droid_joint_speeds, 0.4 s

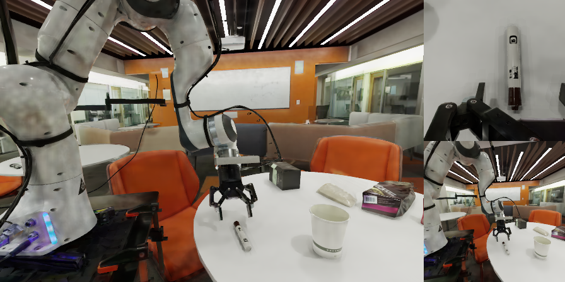R joints 11 33 7 -129 -57 133 -27, 453 36 34, 0 -60 -80, -100 -3 2, 88. Camera 312 -527 385, 13 97 -18, 99 -14 -4

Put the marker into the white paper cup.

[-0.01, 0.05, -0.03, 0.01, -0.04, 0.05, 0.02, 0.00]
